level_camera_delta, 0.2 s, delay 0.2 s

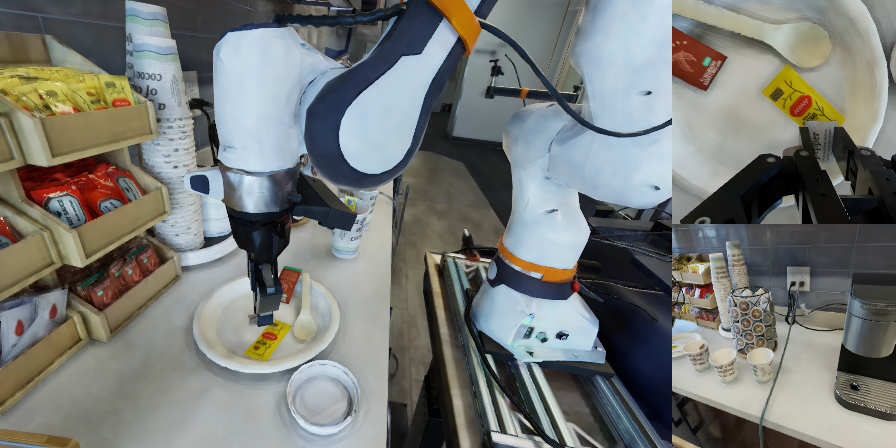R -74 327 348, 1 100 -3, 35 -3 -93, 22. Camera 393, 4 46 89, 100 -9 0

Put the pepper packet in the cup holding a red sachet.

R507485526500489500478
